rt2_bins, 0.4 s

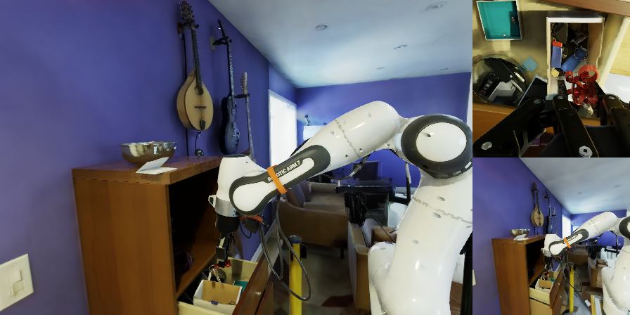R 473 -10 297, 17 1 -98, -23 97 -3, 27. Camera 117 612 715, 42 -90 -12, -91 -42 -4

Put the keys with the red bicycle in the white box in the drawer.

0 128 131 116 128 129 127 255
